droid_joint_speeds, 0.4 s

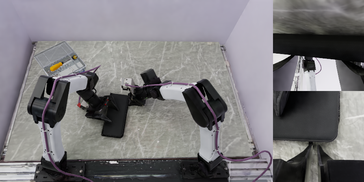R joints 34 115 65 -3 -36 -37, 325 8 19, 8 75 -65, 99 -12 -2, 9. L joints -17 114 66 -51 35 -82, 251 97 35, -29 -51 -81, 92 -40 -7, 70. Camera -167 25 960, 51 -4 -86, -2 -100 4

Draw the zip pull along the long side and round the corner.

[-0.20, 0.41, 0.67, -0.65, -0.47, -0.68, 1.00, 0.00, 0.00, 0.00, 0.01, 0.00, 0.00, 0.21]
